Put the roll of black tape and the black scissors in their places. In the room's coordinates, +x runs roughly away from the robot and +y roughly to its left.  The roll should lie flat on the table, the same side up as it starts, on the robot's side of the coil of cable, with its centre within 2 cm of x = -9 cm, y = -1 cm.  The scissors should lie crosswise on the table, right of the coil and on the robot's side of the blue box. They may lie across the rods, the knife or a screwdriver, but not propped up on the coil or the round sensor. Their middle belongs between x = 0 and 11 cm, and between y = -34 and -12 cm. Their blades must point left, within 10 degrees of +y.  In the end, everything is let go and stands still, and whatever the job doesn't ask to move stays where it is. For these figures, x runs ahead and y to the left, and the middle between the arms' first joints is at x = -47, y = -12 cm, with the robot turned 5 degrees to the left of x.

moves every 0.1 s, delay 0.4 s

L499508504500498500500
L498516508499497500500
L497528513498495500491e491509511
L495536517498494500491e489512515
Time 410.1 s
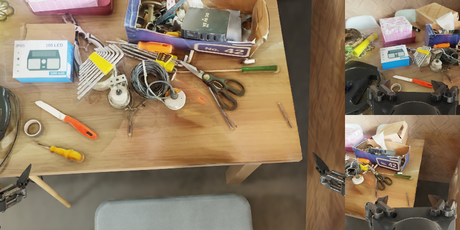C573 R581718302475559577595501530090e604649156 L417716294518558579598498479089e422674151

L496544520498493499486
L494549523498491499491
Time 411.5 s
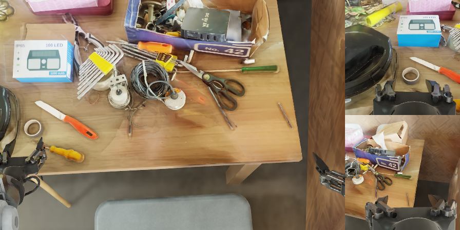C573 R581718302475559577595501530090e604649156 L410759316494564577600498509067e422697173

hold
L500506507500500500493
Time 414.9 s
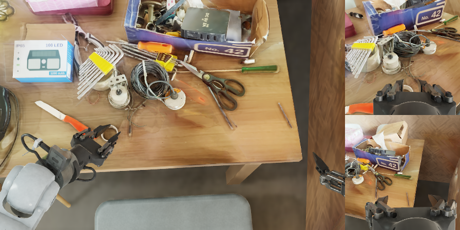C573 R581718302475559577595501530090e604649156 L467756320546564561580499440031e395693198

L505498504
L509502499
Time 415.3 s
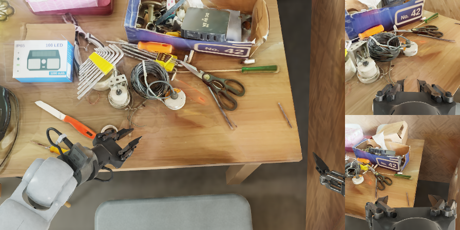C573 R581718302475559577595501530090e604649156 L476759320552564556574500432029e396696204

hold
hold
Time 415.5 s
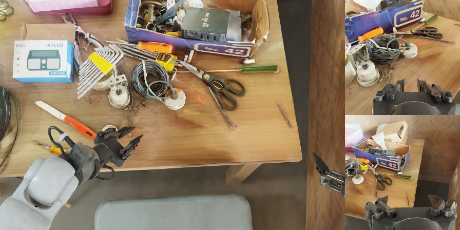C573 R581718302475559577595501530090e604649156 L479760320553564556573499432029e396696204

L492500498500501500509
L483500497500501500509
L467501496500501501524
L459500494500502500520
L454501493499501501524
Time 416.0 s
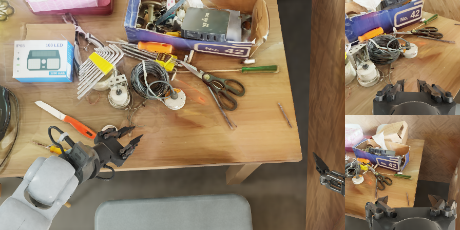C573 R581718302475559577595501530090e604649156 L479759320554564555573499431030e396696204

L454502493499501501514
L464501494500502500508
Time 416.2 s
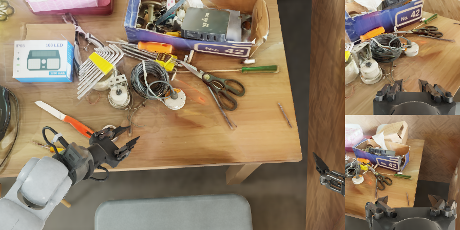C573 R581718302475559577595501530090e604649156 L475759319554563555572499430039e393693203

L470502496
L485502498
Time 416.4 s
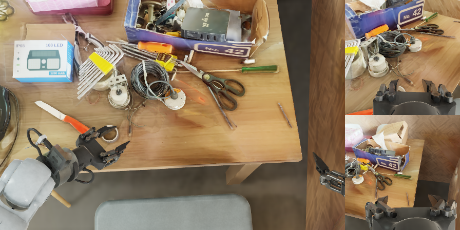C573 R581718302475559577595501530090e604649156 L466759317555563554571499429055e389688202

L494501499
hold
